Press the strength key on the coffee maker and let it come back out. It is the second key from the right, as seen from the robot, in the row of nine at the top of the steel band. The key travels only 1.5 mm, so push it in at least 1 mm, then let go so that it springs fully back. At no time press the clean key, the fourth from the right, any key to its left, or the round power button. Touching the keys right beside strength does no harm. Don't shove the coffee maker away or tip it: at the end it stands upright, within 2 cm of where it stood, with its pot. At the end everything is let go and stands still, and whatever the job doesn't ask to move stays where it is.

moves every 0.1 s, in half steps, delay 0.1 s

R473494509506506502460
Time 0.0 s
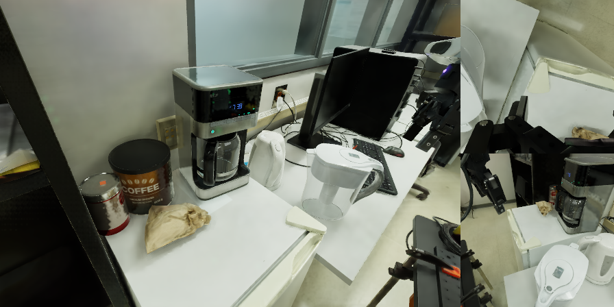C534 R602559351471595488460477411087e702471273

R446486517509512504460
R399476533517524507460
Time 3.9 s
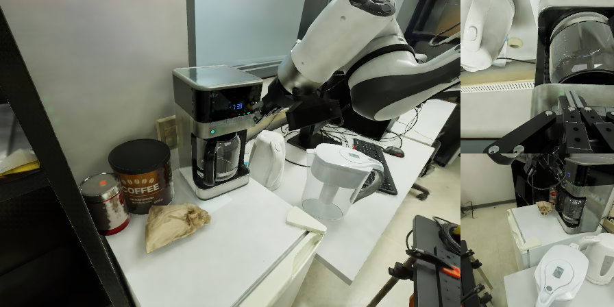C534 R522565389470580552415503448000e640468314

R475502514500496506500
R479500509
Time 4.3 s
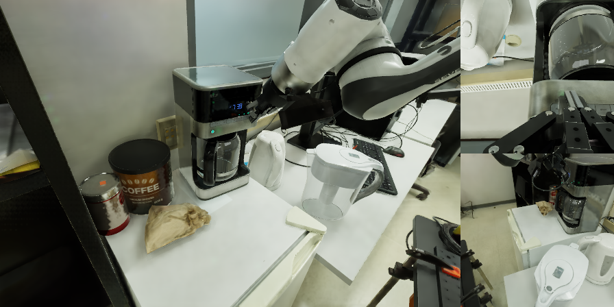C534 R520566392470580552415502448000e638470317

R486502503
R487500501
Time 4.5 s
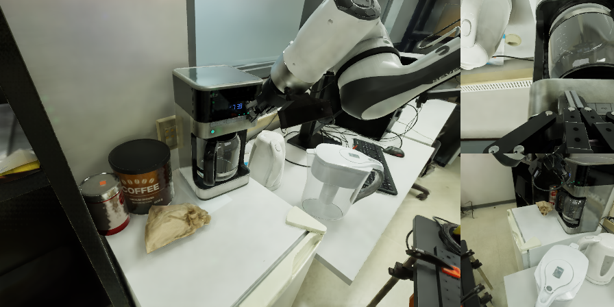C534 R520566392469579552415502448000e638470317

R487500501
R487500501
R487500501
R487500499
R487500499
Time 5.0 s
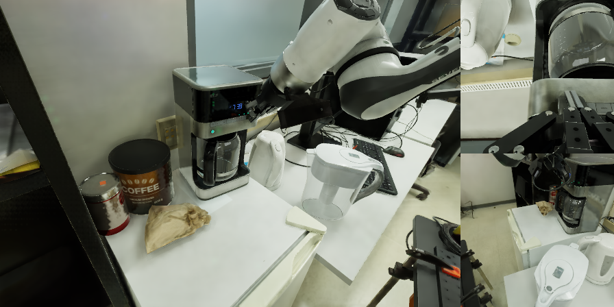C534 R519566392469579552415501448000e637470317

R489500500
R491500501
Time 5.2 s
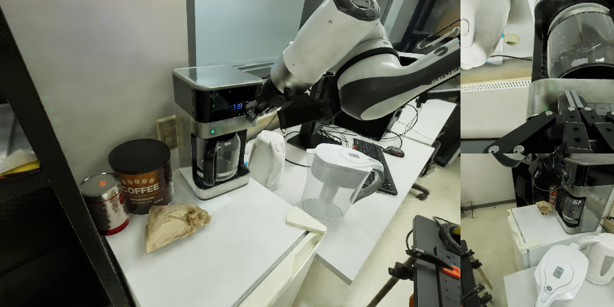C534 R519566392469579552415501447000e637470317

R493500501
R495500502
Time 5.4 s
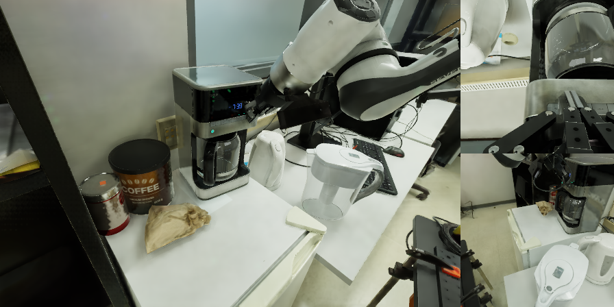C534 R518566392468579552415500447000e637470317

hold
R507498488
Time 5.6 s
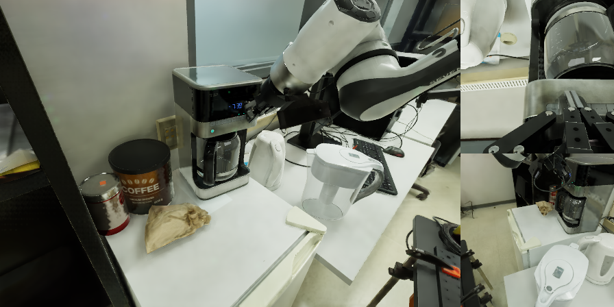C534 R518566392467579552416500447000e637470317

R517496474
R533484451
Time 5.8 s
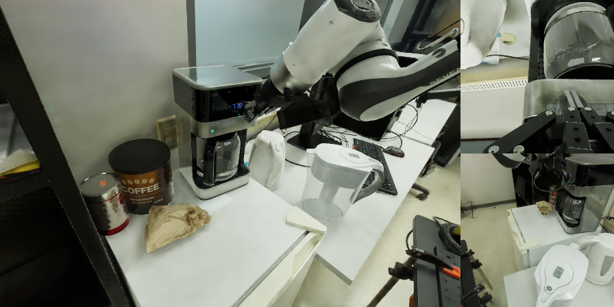C534 R518566392467579552416500446000e637470317

R549470427
R561452412
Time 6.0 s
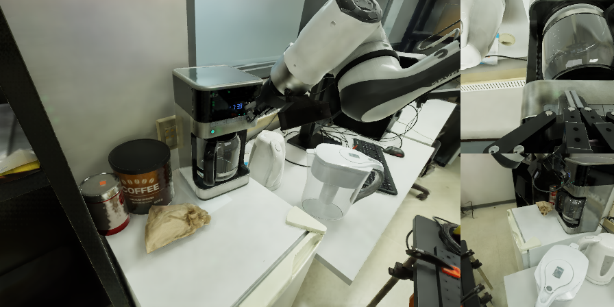C534 R518566390466579551416499445000e637469316

R576442407
R576446418500506496500
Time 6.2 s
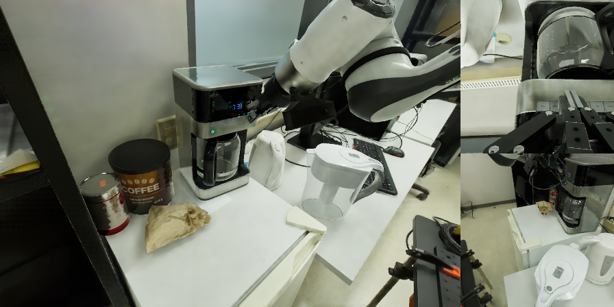C534 R519563385464578551417499444000e640468312

R574456433500506494500
R564478452499504491500
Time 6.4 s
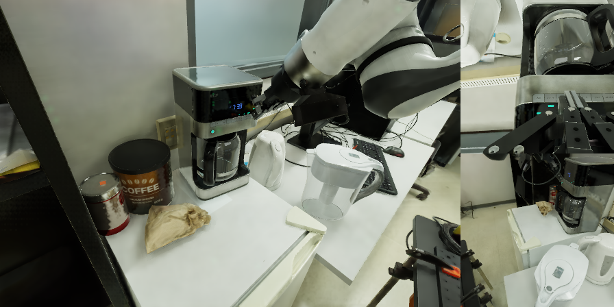C534 R521558381463578551417497445000e643465307

R556496468499504491500
R548508476497504490500
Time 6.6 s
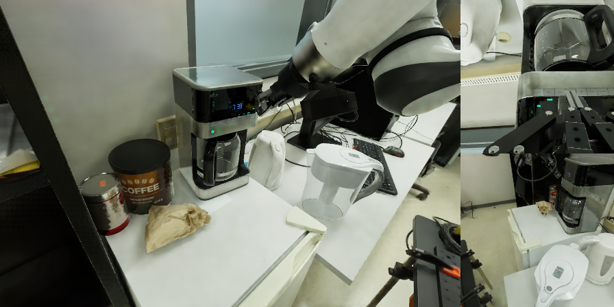C534 R523555378463577552417497445000e646464304

R542512480497504490500
R540512481497504490500
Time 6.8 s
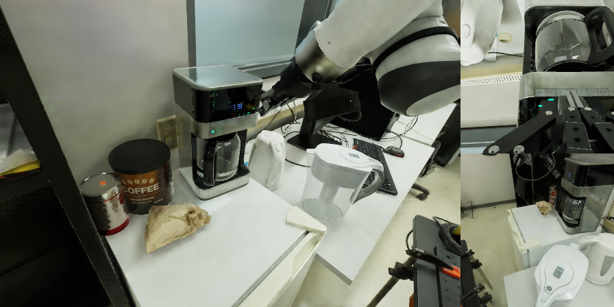C534 R523555378463577552417497445000e646463303

R539510483499504491500
R536506486499504491500
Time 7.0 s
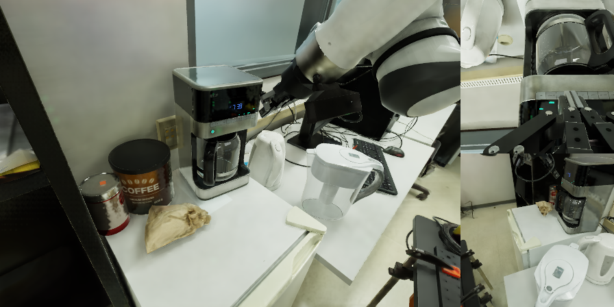C534 R525556377464578551417498445000e647463303

R526500489500504494500
R517496496
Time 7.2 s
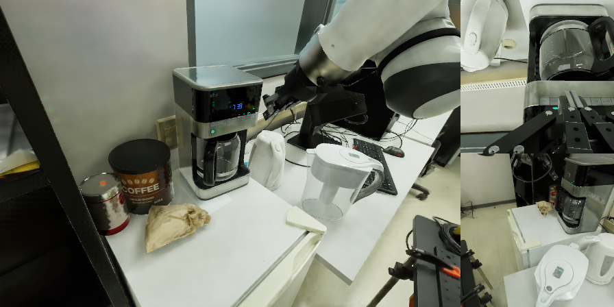C534 R527556376466579551416499446000e648463301

R508498501
R502500505
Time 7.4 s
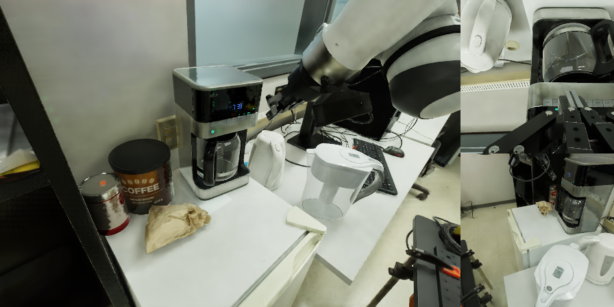C534 R528556375468579552416501446000e649462300

R498504506
R494504504
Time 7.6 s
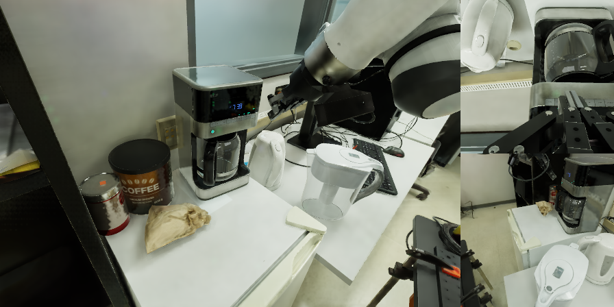C534 R529556375468579552415501447000e649462299

R493502501
R492502499
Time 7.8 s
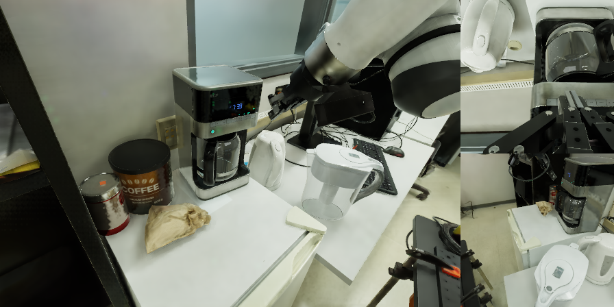C534 R529556376468579552415501447000e649462299

R491502501
R493502501
R493502501
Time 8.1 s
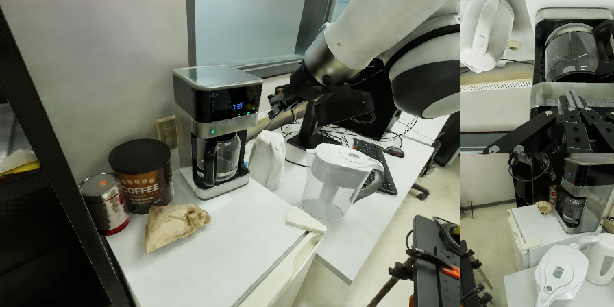C534 R529556375468579552415501447000e649462299

R493502501
R493500501
R493500501
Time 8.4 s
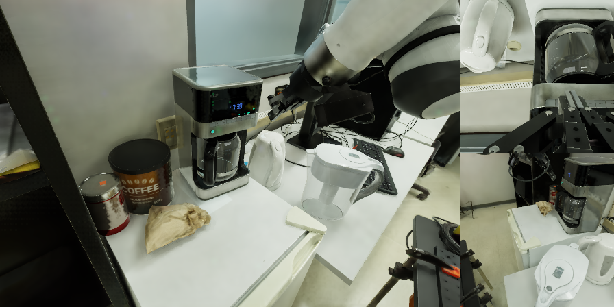C534 R529556375468579552415501447000e649462300

R493498501
R496500500
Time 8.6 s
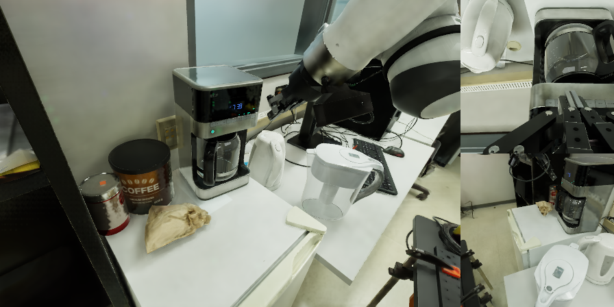C534 R529556376468579552415501447000e649462300

hold
hold
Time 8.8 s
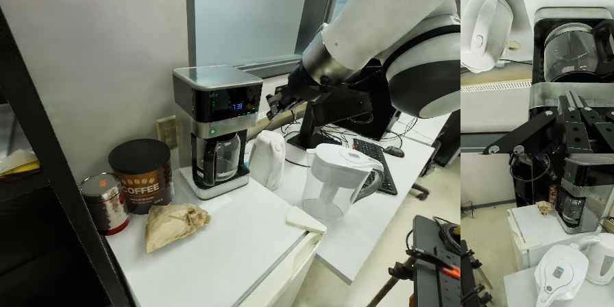C534 R528556376468579552415501447000e648463300

R500500500500500500540
R500498500500500500540
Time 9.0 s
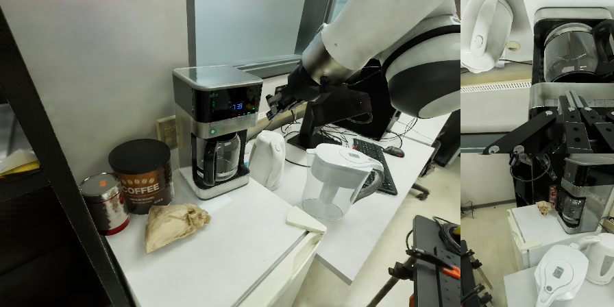C534 R528556376468579552415501447001e648463300

R500498500500500500540
R501500498500500500540
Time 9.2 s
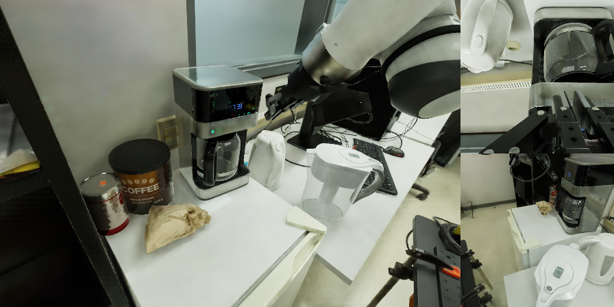C534 R528556376468579552415501447016e648463300

R501500498500500500540
R501500498500500500540
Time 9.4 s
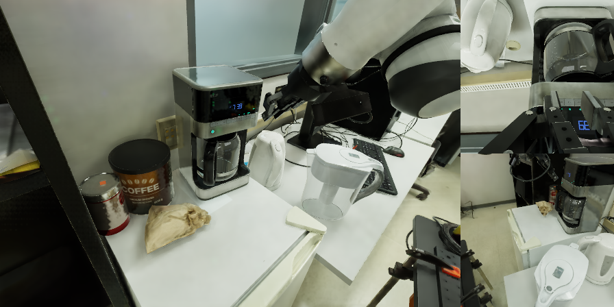C534 R528556376468579552415501447033e648463300

R501500498500500500540
R501500498500500500540
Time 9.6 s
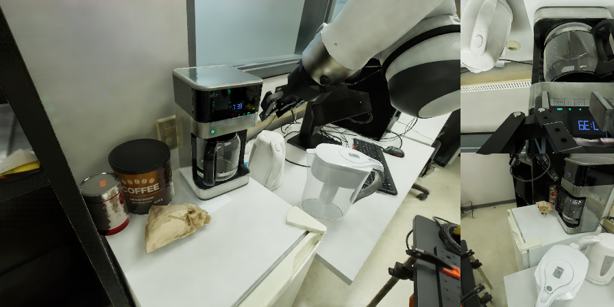C534 R528556376468579552415501447050e648463300

R501500498500500500533
R501500498500500500524
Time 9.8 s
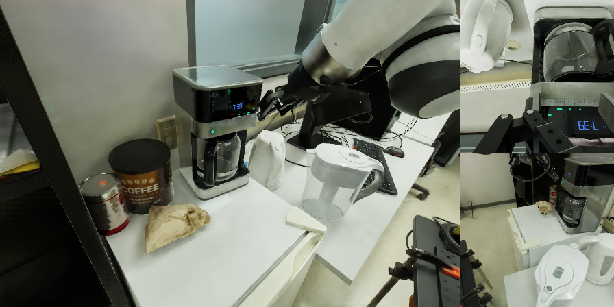C534 R528556376468579552415501447067e648463300

R501500498500500500515
R502500501500500500507
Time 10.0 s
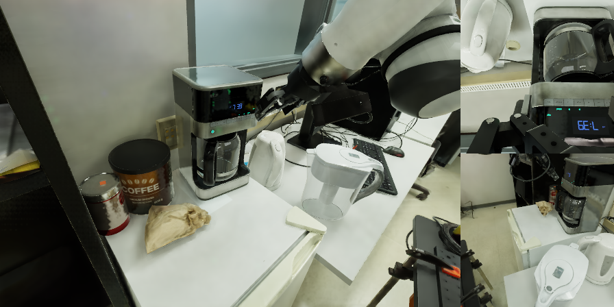C534 R528556376468579552415501447084e648463300

hold
hold
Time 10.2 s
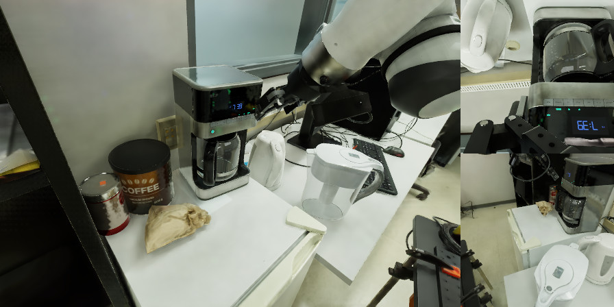C534 R528556376468579552415501447087e648463300

hold
hold
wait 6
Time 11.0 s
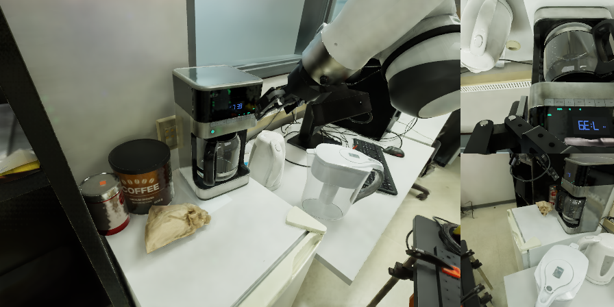C534 R528556376468579552415501447087e648463300

hold
hold
